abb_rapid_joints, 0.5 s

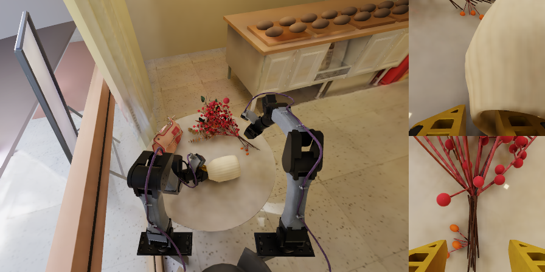R joints 1 124 106 -53 -23 -47, 490 -152 107, 29 40 -87, 80 -61 -1, 47. L joints -7 108 22 51 52 13, 309 63 33, 42 -84 -35, -82 -51 25, 19. Camera -121 50 820, 63 3 -77, 1 -100 -3
T_ROB_R: MoveAbsJ [1.4,123.6,105.7,-52.8,-23.2,-47.1], vmax, fine, tool0;
T_ROB_R: g_MoveTo 47.3;
T_ROB_L: MoveAbsJ [-6.8,107.7,22.4,51.3,51.9,12.6], vmax, fine, tool0;
T_ROB_L: g_MoveTo 19.1;

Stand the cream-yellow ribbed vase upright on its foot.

T_ROB_R: g_MoveTo 46.6;
T_ROB_L: MoveAbsJ [-7.0,107.6,22.3,54.6,50.7,11.8], vmax, fine, tool0;
T_ROB_L: g_MoveTo 0.0;
